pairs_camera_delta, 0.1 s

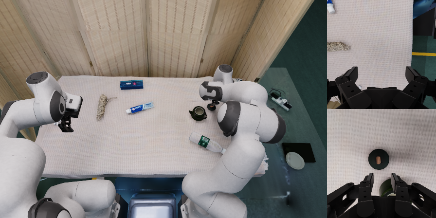R 319 -51 1285, 1 48 88, 12 87 -47, 33. L -430 62 939, -2 51 86, -3 86 -51, 85. Camera 1156, 2 -54 -84

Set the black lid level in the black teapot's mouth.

R: position x=+7 y=-6 z=+18 rotation rx=-2.4 ry=-3.2 rz=-1.9 grip=+1 | L: position x=+0 y=+0 z=+0
